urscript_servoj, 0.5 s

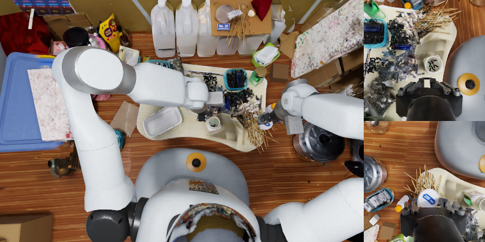R joints -106 -66 36 113 -30 32 -7, 382 -263 168, 0 0 -100, -25 97 0, 56. L joints 126 77 -69 -108 -101 30 7, 385 -10 133, 3 -21 -98, -99 -14 0, 15. Camera 112 54 1128, 23 3 -97, 13 -99 0
servoj([-1.8517, -1.1544, 0.6241, 1.9710, -0.5154, 0.5584, -0.1192]) # right
rq_move(114) # right
servoj([2.1913, 1.3428, -1.2024, -1.8897, -1.7702, 0.5256, 0.1290]) # left
rq_move(218) # left

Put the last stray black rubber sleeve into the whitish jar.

rq_move(216) # right
servoj([2.2160, 1.4296, -1.2640, -1.8817, -1.8711, 0.5472, 0.0410]) # left
rq_move(226) # left
